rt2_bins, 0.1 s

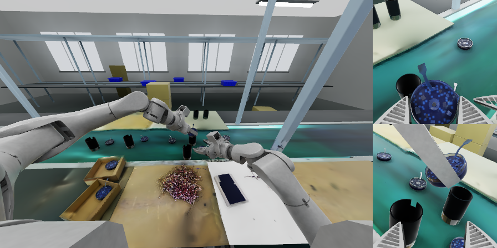R 388 -60 128, 74 46 -50, 62 -75 23, 82. L 447 -10 189, 57 -46 -68, -64 -77 -1, 64. Base. Camera -121 26 573, 87 0 -50, 0 -100 0

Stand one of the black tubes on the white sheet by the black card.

0 126 131 125 130 131 129 77 126 129 127 128 128 128 205 128 128 128
